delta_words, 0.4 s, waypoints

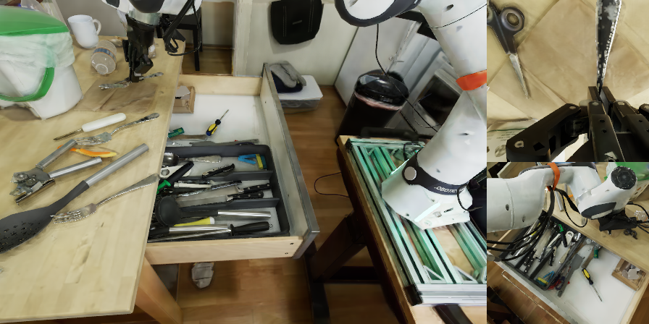R -296 385 647, -34 93 -12, 65 14 -75, 4. Camera 457, 6 75 66, 100 -7 0

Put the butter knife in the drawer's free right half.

R right 124 down 20 away 111 tipaway 1 ccw 21 tipleft 3 close 4
